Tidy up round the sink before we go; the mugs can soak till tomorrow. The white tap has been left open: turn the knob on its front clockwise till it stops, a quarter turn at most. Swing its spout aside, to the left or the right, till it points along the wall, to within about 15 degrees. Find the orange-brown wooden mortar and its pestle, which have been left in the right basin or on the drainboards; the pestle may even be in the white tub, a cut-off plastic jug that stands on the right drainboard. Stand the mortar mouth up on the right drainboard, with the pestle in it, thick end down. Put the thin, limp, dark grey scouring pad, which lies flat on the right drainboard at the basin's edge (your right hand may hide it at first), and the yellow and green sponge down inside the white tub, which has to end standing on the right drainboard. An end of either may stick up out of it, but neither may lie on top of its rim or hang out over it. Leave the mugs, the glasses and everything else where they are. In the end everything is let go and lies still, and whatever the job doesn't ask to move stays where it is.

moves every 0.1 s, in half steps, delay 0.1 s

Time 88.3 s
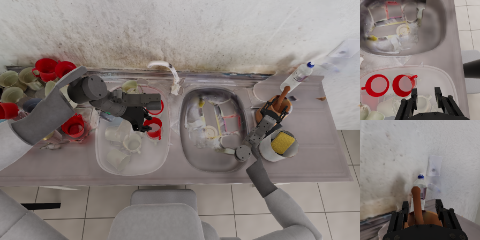C568 R619679343561475575574485435047e614678223 L485667311555584499503498400032e392614257

hold
hold
hold
hold
hold
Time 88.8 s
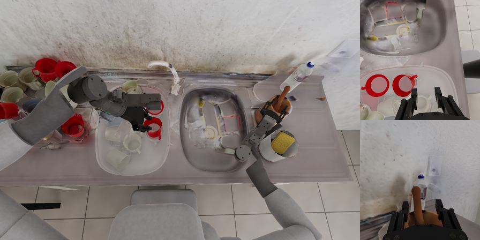C568 R618679344561475576575485435047e614678223 L485667311555584499503498400032e392614257

hold
hold
hold
hold
hold
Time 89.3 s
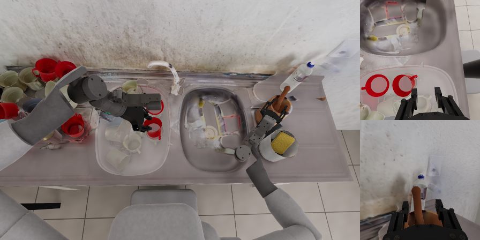C568 R618679344561475576575485435047e614678223 L485667311555584499503498400032e392614257

done
